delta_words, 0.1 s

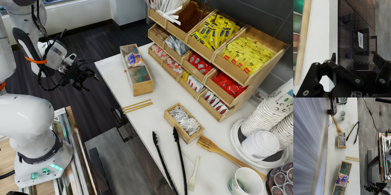R -316 719 670, 67 74 -4, -69 60 -41, 88. Camera 708, 0 78 63, 100 0 0

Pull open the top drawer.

R right 6 down 50 away 9 tipaway 3 cw 3 tipright 11
